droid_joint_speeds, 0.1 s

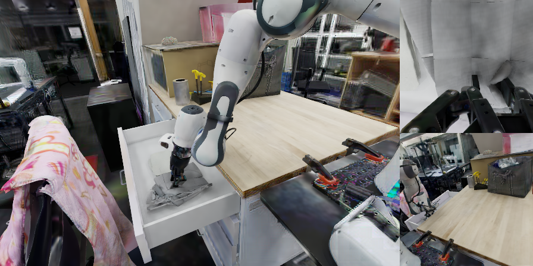R joints 33 65 6 -98 -21 181 -35, 503 449 72, 20 24 -95, -98 5 -19, 32. Camera -109 564 629, 81 -33 -48, -41 -91 -7

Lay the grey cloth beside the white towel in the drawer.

[0.02, 0.00, -0.02, 0.00, 0.03, 0.00, -0.01, 1.00]
